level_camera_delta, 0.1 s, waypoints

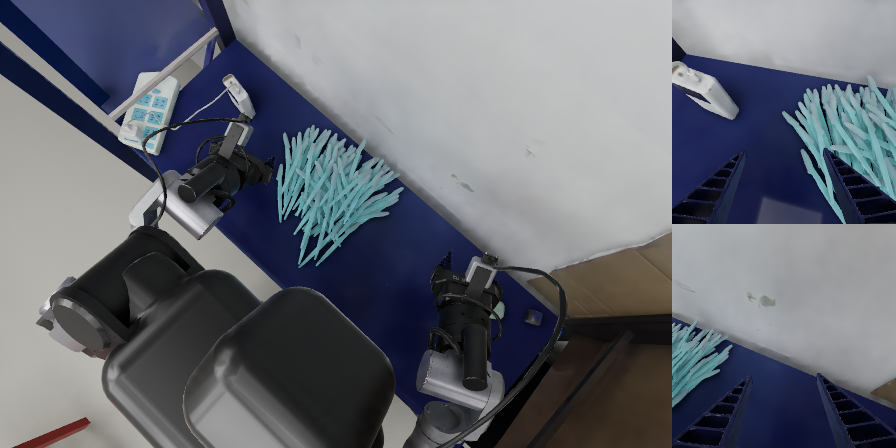R 262 920 110, 24 55 80, 96 1 -29, 66. L -176 996 364, 35 68 65, 88 1 -48, 79. Camera 1126, 0 98 19, 100 0 0

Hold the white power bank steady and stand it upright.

R453512520503482500482 L494503541500459499490
